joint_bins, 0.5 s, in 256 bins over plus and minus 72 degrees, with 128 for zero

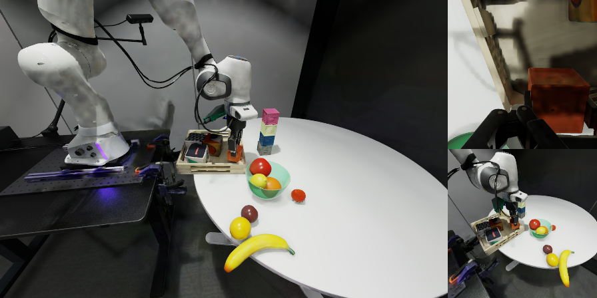R joints -8 24 0 -133 -1 157 21, 518 -67 78, 0 0 -100, 44 90 0, 54. Camera 394 -641 478, 11 82 -56, 99 -13 0

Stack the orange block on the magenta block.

129 111 131 147 129 94 107 39
